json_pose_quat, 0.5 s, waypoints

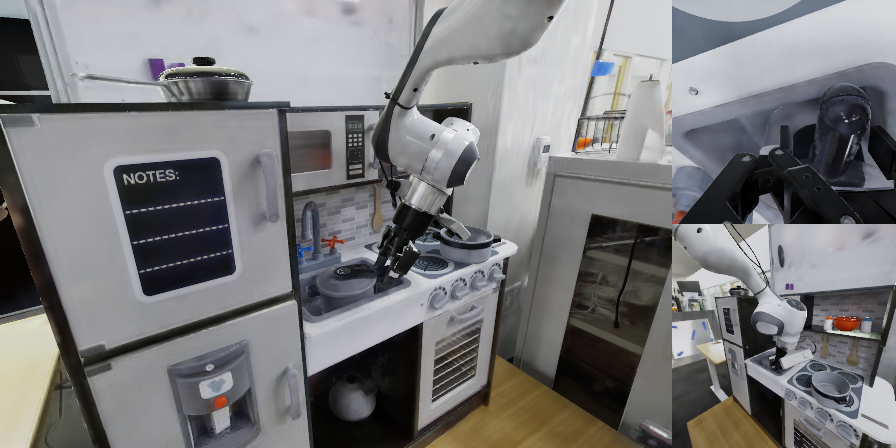R 648 -94 15, 21 41 -89, -92 39 -5, 60. Camera 157 332 342, 80 -51 -30, -55 -84 -4
{"arm": {"position": [0.648, -0.094, 0.015], "rotation": [0.208, -0.543, 0.806, 0.112], "gripper": 0.060}}

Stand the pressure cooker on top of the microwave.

{"arm": {"position": [0.646, -0.094, 0.017], "rotation": [0.208, -0.542, 0.807, 0.112]}}
